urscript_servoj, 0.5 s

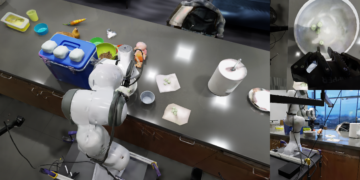R joints -6 -3 13 -138 0 136 87, 483 57 103, -1 0 -100, 99 17 -1, 32. Camera -138 -203 1141, 49 16 -86, 32 -95 0
servoj([-0.0988, -0.0499, 0.2193, -2.4019, -0.0012, 2.3704, 1.5194])
rq_move(162)

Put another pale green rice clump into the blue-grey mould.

servoj([-0.1050, 0.0239, 0.2115, -2.4300, -0.0170, 2.4778, 1.5526])
rq_move(160)
